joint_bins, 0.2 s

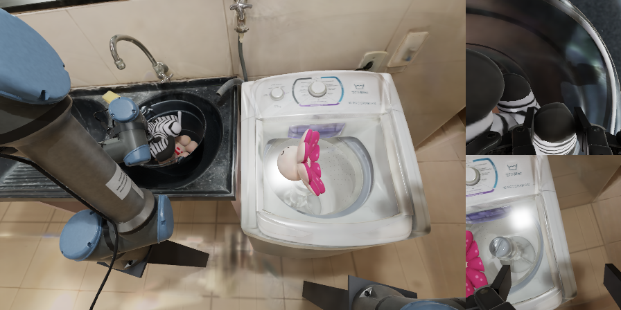R joints -73 -55 -112 -78 83 14, 374 -435 413, 45 0 -89, 1 -100 0, 87. L joints -62 -104 -148 8 104 -121, 413 517 25, 27 41 -87, 41 77 49, 39. Camera 30 -65 716, 44 23 -87, 25 -96 -12

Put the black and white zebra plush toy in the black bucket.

128 128 128 128 128 128 254 130 122 127 135 127 129 0
